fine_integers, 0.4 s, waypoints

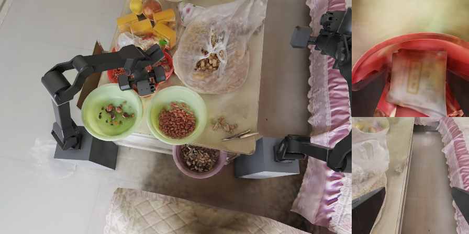R 358 -423 748, 79 -1 -62, -2 -100 -1, 86. L 263 157 480, 8 -1 -100, -31 95 -4, 78. Camera -164 9 1386, 30 1 -95, 6 -100 1
35768,-42312,74778,-28241,363,-13717,8600,26269,15723,48006,-4758,30285,-400,7780

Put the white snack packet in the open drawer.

35761,-42310,74801,-28233,351,-13739,8600,26206,15736,47923,-4753,30281,-411,7228
